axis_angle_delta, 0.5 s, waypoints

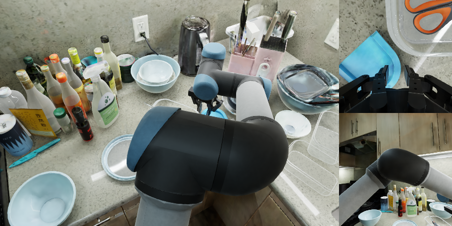R 689 -387 28, 0 0 -100, 80 60 0, 29. Camera 143 2 766, 60 -26 -76, -39 -92 0

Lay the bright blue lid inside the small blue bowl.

position: 0.1 0.3 -0.1; rotation: -0.20 -0.13 0.97 0.3; gripper: 2.7
